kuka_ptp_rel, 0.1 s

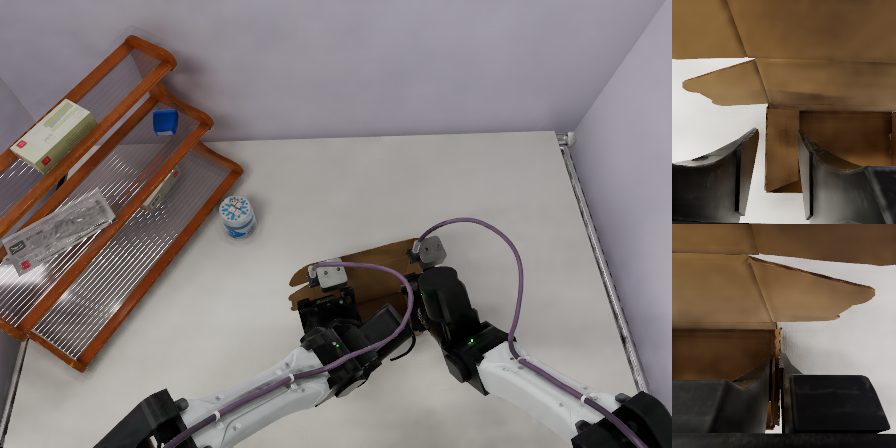R joints 27 92 40 10 9 8, 353 -152 44, 73 20 -66, 26 -97 0, 8. L joints -57 112 77 -33 -48 -62, 314 8 73, 76 18 -63, 25 -97 2, 42. Camera 58 13 918, 46 -3 -89, -4 -100 1

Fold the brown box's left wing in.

R: GRIP(0.0)
L: PTP_REL {A1 -0.06, A2 0.25, A3 -0.31, A4 0.56, A5 -0.17, A6 0.01}
L: GRIP(42.2)
